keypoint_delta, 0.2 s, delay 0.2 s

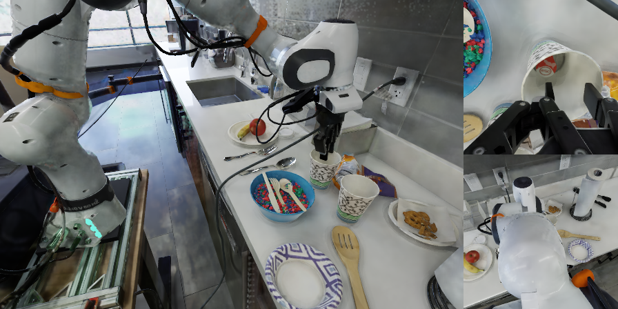R 271 383 559, 14 99 3, 66 -11 74, 38. Camera 506, -2 56 83, 100 3 0

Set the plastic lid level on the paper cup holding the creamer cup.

R492418538469505463521494549
